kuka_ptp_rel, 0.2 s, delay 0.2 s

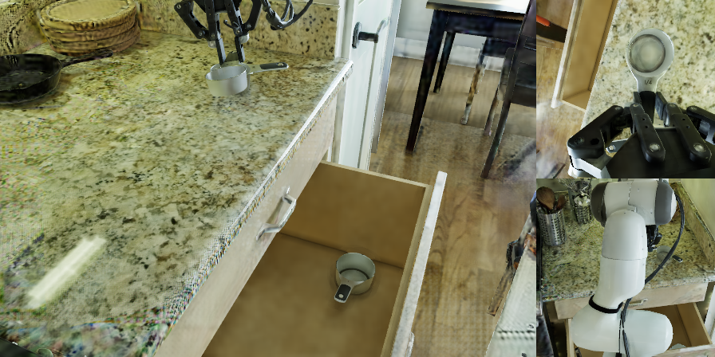R joints -3 29 -8 -97 6 111 48, 591 -95 102, -26 8 -96, 85 49 -19, 25. Camera 159 443 379, 45 -67 -59, -83 -56 0

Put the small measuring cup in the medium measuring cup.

PTP_REL {A1 0.60, A2 1.16, A3 -3.73, A4 0.82, A5 1.22, A6 3.08, A7 14.23}
GRIP(0.8)
